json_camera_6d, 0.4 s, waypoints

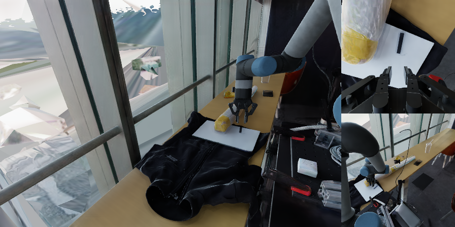R 353 29 832, 3 97 22, 96 3 -26, 26. Camera 510, -9 -90 -42
{"arm": {"position": [0.353, 0.029, 0.832], "rotation": [0.263, -0.222, 0.939, 0.964, 0.025, -0.264], "gripper": 0.026}}

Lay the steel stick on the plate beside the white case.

{"arm": {"position": [0.376, 0.036, 0.884], "rotation": [0.420, -0.200, 0.885, 0.908, 0.097, -0.409], "gripper": 0.026}}
